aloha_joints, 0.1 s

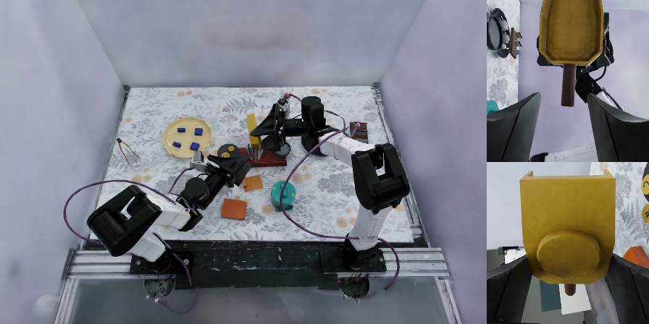R joints 19 105 65 19 -63 68, 347 -7 212, 11 98 -18, 4 -18 -98, 78. L joints -44 85 14 74 -7 -93, 268 33 198, 81 -59 7, -2 9 100, 53. Camera -174 26 968, 50 1 -87, -1 -100 -2
[-0.766, 1.485, 0.253, 1.297, -0.126, -1.627, 0.57, 0.340, 1.838, 1.131, 0.338, -1.093, 1.184, 0.85]

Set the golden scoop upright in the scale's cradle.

[-0.777, 1.490, 0.254, 1.348, -0.137, -1.637, 0.57, 0.338, 1.839, 1.117, 0.470, -1.110, 1.277, 0.40]
